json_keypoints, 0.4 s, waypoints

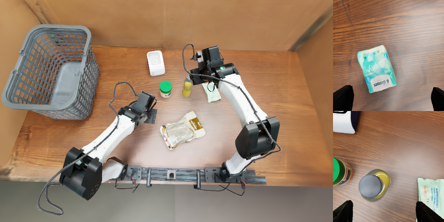R 438 -105 206, 50 20 -84, 33 -94 -2, 61. L 278 145 112, 44 -1 -90, -18 -98 -8, 76. Camera -41 38 943, 37 0 -93, 2 -100 1
{"right": {"points": [377.9, -128.6, 307.0, 425.1, -66.9, 207.0, 451.5, -143.2, 205.1]}, "left": {"points": [225.2, 145.7, 220.0, 269.5, 97.9, 108.3, 286.9, 192.2, 116.3]}}

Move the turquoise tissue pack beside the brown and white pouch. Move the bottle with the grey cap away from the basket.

{"right": {"points": [377.3, -122.5, 308.5, 427.8, -63.2, 208.8, 453.3, -139.2, 208.7]}, "left": {"points": [235.8, 172.2, 202.9, 279.4, 123.9, 91.1, 285.8, 220.0, 93.6]}}
